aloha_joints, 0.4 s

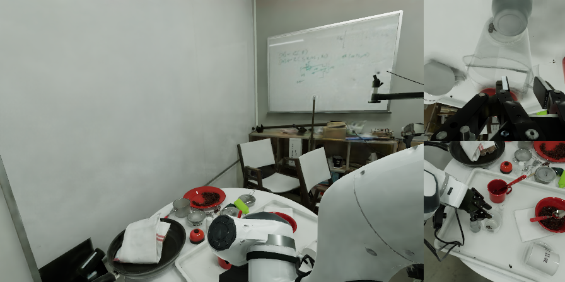R joints 59 77 -47 -95 18 139 96, 606 41 103, 3 -65 -76, 98 18 -12, 32. Camera 396 561 647, 55 -80 -24, -83 -55 -6
[1.029, 1.352, -0.817, -1.654, 0.318, 2.418, 1.667, 0.39]

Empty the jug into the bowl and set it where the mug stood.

[0.996, 1.403, -0.805, -1.597, 0.322, 2.443, 1.682, 0.39]
